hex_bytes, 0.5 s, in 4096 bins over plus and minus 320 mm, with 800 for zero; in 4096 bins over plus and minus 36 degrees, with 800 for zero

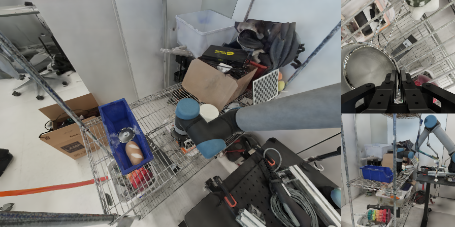R 61 572 306, 0 99 14, 4 14 -99, 4. Camera 597, 2 76 65, 100 -2 0

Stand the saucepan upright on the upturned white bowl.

7FF7E77567FD850A6EFE9
